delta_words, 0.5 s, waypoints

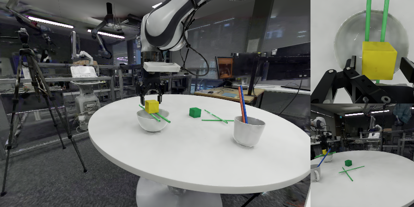R -16 144 532, 1 100 0, -91 0 -42, 74. Camera 271, 0 26 97, 100 -1 0

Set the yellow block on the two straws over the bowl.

R right 2 up 88 near 1 tipaway 0 close 1
